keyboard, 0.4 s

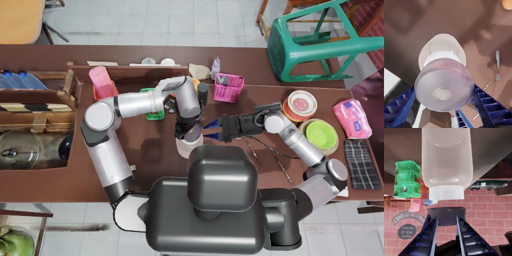R 64 919 343, -86 50 2, -2 -1 -100, 34. L -3 913 349, 0 100 0, 66 0 75, 89. Camera 1144, 1 93 37, 100 -1 0

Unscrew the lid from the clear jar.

R> w1 x1 L> a6 r1 q1 x17
